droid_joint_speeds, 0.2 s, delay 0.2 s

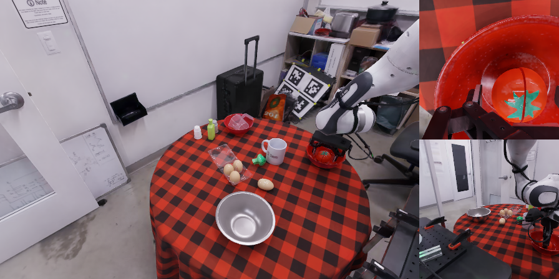R joints -30 54 -5 -104 11 159 39, 495 -355 23, 0 0 -100, 99 14 0, 83. Camera 302 502 741, 59 -51 -63, -68 -73 -5

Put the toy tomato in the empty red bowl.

[0.03, -0.28, -0.04, -0.16, -0.02, -0.12, 0.02, 0.00]
